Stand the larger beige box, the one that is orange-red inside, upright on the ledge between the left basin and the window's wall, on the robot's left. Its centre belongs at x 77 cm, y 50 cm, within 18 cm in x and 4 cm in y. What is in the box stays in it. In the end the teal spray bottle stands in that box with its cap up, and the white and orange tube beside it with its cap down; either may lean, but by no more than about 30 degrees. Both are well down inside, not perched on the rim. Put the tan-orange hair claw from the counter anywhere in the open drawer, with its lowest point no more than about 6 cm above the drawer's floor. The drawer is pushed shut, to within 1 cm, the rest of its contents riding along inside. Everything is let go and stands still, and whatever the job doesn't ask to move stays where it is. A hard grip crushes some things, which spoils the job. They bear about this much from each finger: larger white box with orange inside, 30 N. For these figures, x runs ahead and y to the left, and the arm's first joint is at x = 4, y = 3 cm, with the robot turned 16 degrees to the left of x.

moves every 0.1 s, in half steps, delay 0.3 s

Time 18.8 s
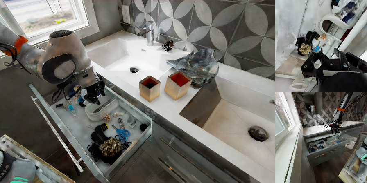C545 R444622366509599506525491596059e385476299

R528366458497390492507
R544378470501398494500
R557394480504404495500
R590410490506404496500
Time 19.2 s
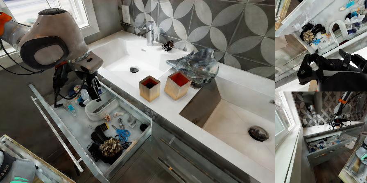C545 R448605358508600505471497596088e371474290

R618424496508404497500
R651442506512404497500
R677458516516406498500
R694474522517408501500
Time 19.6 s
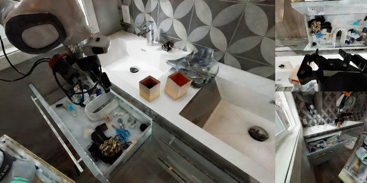C545 R457591353507599509427499568088e367474283

R708482526515408500500
R713484528516408498500
R719484530516408498500
R711484527514414498500
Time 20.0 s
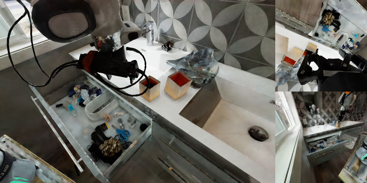C545 R479583352501598519403497525088e381475287

R704484524515420496500
R681484522512432497500
R660484519511442496500
R631484522509456495500
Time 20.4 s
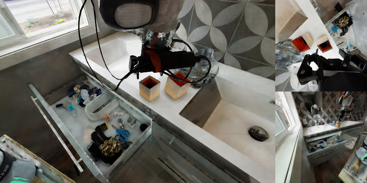C545 R506581354491596525403496478088e404482299

R607484520509468495500
R582482517506478496500
R564482514506484496500
R547480512504492495500
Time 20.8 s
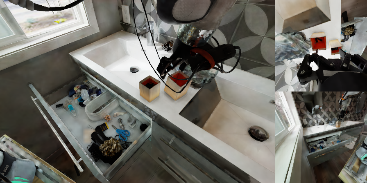C545 R525581355483595525413498450088e423495305

R534482511504496495500
R526482510
R520482509
R518482508
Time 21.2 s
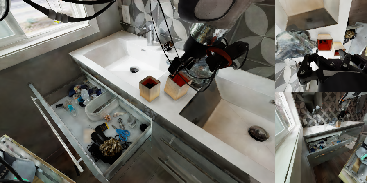C545 R532581356481595525418499443088e430502306

R516482507
R514486504
R508490501
R504496500
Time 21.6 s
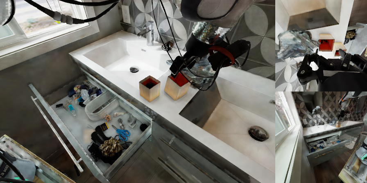C545 R533580356481595526419500442088e431504307

hold
hold
hold
hold
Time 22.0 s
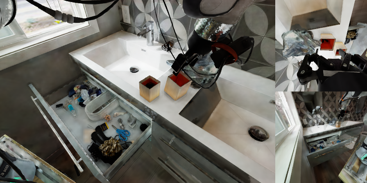C545 R534578357483595527418501442088e432504306

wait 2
R497512501
R497522501
R497542503500504500500
R496556505
R498554505
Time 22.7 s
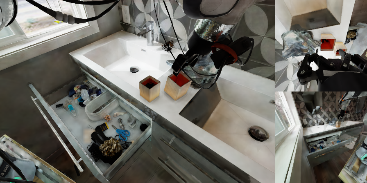C545 R534579357482595527418501442088e432504307

R498546505
R497536507
R497528507
R496526509
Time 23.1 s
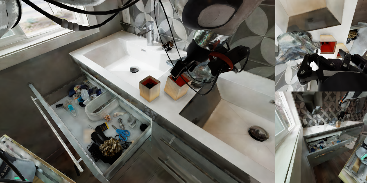C545 R534585357481594527418499443088e433506307

R496526509
R496528509
R497528507
R497522507
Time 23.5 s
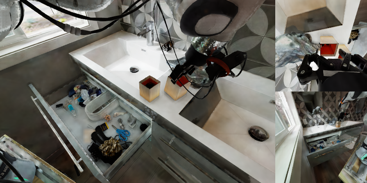C545 R534589357481594527417499444088e433506307

R498514505
R498510505
R498508505
R498506505
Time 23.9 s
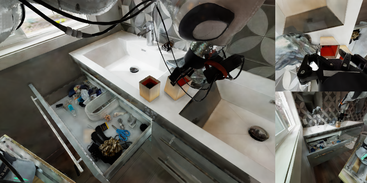C545 R534592357481594527417499444088e434507308

R498506505
R494506504
R493500501
R492496499
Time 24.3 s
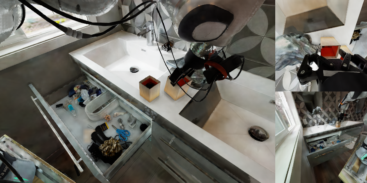C545 R534592358482595527417500444088e433507308

R493492497
R495492498
R496496498
hold
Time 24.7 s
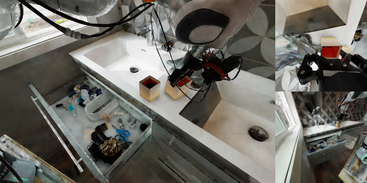C545 R534594358483595527417501444088e433506308

hold
R503504499
R504502500
R504502500
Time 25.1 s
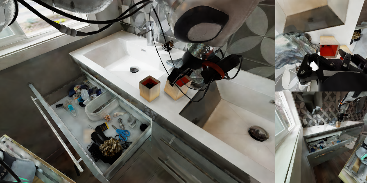C545 R533592358483595528417501444088e432505307

R504502500
R504502500
R504502500
R504502500
R504502500500500500484
R504502500500500500484
R504502500500500500487
R504502500
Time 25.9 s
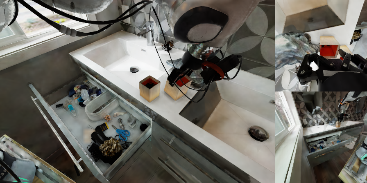C545 R533593358483595528417501444087e432505307

R504502500
R504502500
R504502500
R504502500
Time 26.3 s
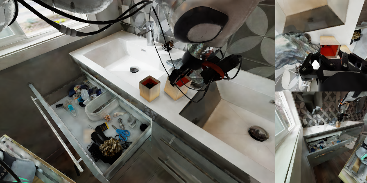C545 R533593358483595528417501444073e432505307

hold
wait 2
R500490496
R501480494
R500464489
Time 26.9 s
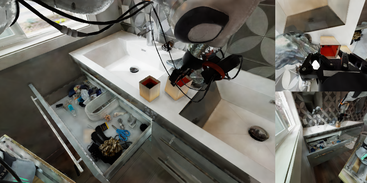C545 R534593358483595528417502444073e432505308

R497448488
R492446488
R490448489
R486460492
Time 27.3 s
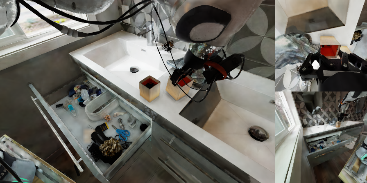C545 R535591357484595528417502444073e432505307

R484470493
R481476494
R479480493
R479480493
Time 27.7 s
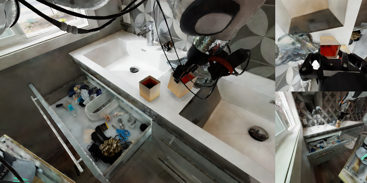C545 R536587357484595529417503444073e433505306

R483482494
R487488494
R490494493
R494502495
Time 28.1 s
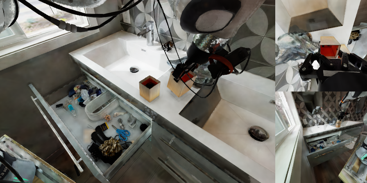C545 R535585356483594529418503443073e432505306

R495506498
R496506500
R497504501
hold
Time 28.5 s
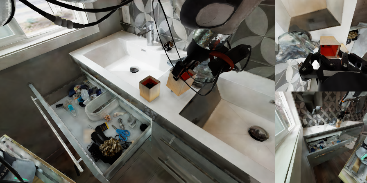C545 R534584356483595528418502443073e432504306

hold
hold
hold
hold
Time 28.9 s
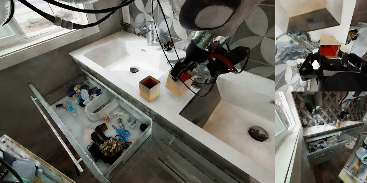C545 R533584356482595527417501444073e431504306

hold
hold
hold
hold
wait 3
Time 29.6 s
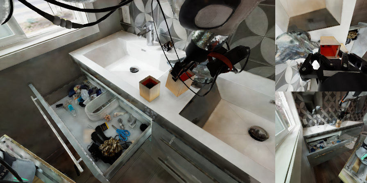C545 R534584356482595528417501444073e431503306

hold
R497488497
R495476496
R487442490
R481414485
R459396488
R443388494498498504500
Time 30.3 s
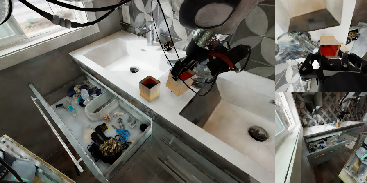C545 R534583356484595528417502444073e431502306

R419412519497494503500
R399440540496490505500
R369474572494488504500
R349494592492486503500
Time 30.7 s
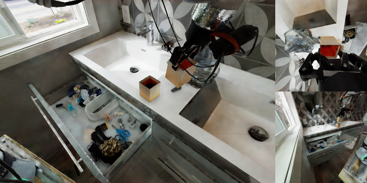C545 R531569355485595528417504444073e426497304

R339506603494486499500
R338508607495488498500
R340512606495490498500
R346512604495492496500
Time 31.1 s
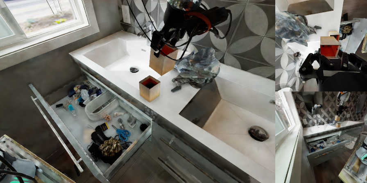C545 R513563368483596524421501438073e416489305

R351516606497494497500
R359520608
R365524610498498499500
R370526613498498499500
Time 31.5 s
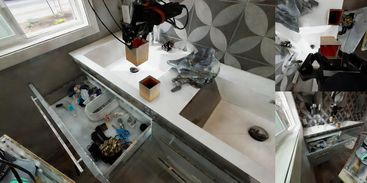C545 R489565388482596520426500433073e404484306

R375526617
R376524620499500497500
R379524623499500497500
R382526627498498499500
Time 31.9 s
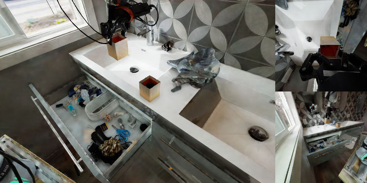C545 R466568407482597519428500431073e397482309

R385530633
R390532637497500501500
R393530645497500501500
R392528651
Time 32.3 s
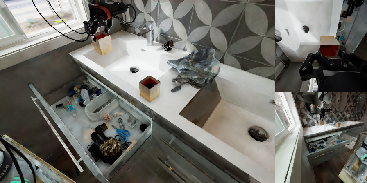C545 R443571425483597518429501429073e394482313

R393528656497500501500e505568610
R394530658e499580618
R403530652497500501500
R414532641
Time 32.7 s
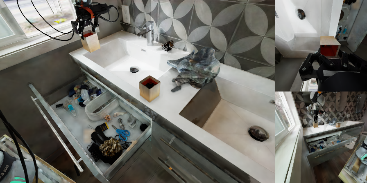C545 R421575444484597517431501428073e393486323

R438544619496500500500
R456554597
R480564570
R492568551494502499500
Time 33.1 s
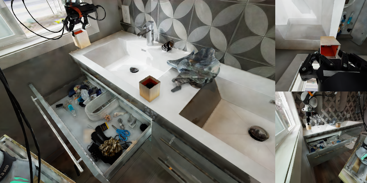C545 R402578464484597517432501427073e391495335

R506560536
R511548529
R515536524
R517530521
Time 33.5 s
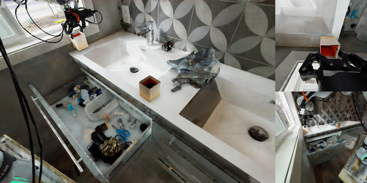C545 R394587472483597516432500427073e390503344

R516522518
R517516516
R517512516
R517510516
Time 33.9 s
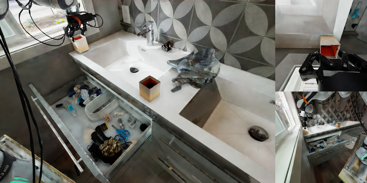C545 R394592474483597515432499427073e390505347

R513510515500502500516
R508506510500500500516
R502502505500500500514
R500500500499500502505
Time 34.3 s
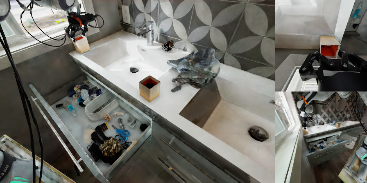C545 R395593475484597515432500427074e390507347

R497498497
R498498495
R499498493
R499498493
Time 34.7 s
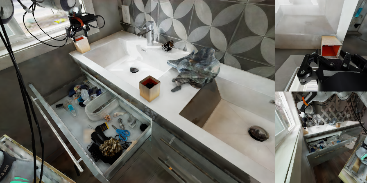C545 R396594476484597516431501427088e390508349

R498500495
R498498495
R499498497
hold
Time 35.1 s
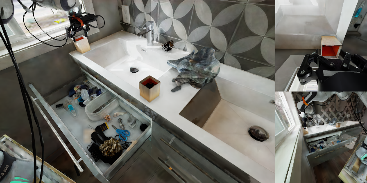C545 R396594476484597516431500427088e390508349

hold
hold
hold
hold
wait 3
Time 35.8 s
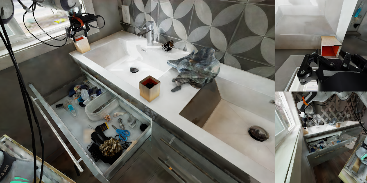C545 R396594476484597515431500428088e390508349

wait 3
R500486496
R503476493
R508450486
R513430480
R508432462499500497500
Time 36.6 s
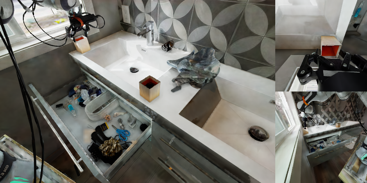C545 R396593476483597515431500428088e390508348

R500442447497502497500
R479468414494504495500
R465490383492508494500
R449502345489512491500
